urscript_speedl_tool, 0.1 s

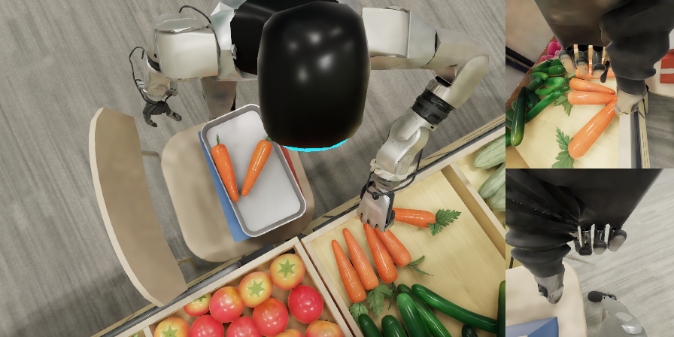R -233 1014 256, 57 78 -24, 82 -57 9, 72, tips -17 -65 142, -16 -158 135, 5 -90 98, 16 -93 90, 31 -98 80. L 284 850 9, 54 83 -10, -45 19 -87, 55, tips -21 73 139, -20 143 134, -3 95 93, 11 100 86, 25 101 78. Camera 1159, 0 99 11, 100 0 0

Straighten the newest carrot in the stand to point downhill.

speedl(in_tool([0.000, 0.000, 0.000, 0.00, 0.00, 0.00]), a=5) # right
rq_move(0) # right
set_thumb([0.000, 0.000, 0.000]) # right
set_index([0.000, 0.000, 0.000]) # right
set_middle([0.000, 0.000, 0.000]) # right
set_ring([0.000, 0.000, 0.000]) # right
set_little([0.000, 0.000, 0.000]) # right
speedl(in_tool([0.133, 0.000, 0.157, 0.29, 0.09, -0.69]), a=5) # left
rq_move(52) # left
set_thumb([0.000, 0.000, 0.000]) # left
set_index([0.000, 0.000, 0.000]) # left
set_middle([0.000, 0.000, 0.000]) # left
set_ring([0.000, 0.000, 0.000]) # left
set_little([0.000, 0.000, 0.000]) # left
